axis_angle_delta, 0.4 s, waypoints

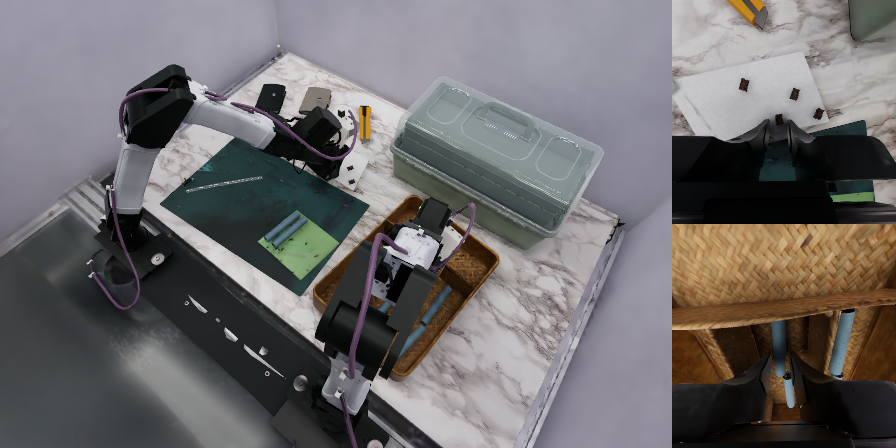R 312 -259 20, 31 -3 -95, -18 -98 -3, 26. L 459 69 26, 68 -11 -72, -17 -99 0, 26. Camera -58 -349 831, 41 32 -85, 62 -79 0

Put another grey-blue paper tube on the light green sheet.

right position: 0.0 -0.1 0.0; rotation: -0.43 -0.84 0.33 0.6; gripper: 2.0
left rotation: 0.34 -0.09 -0.94 0.7; gripper: 2.0
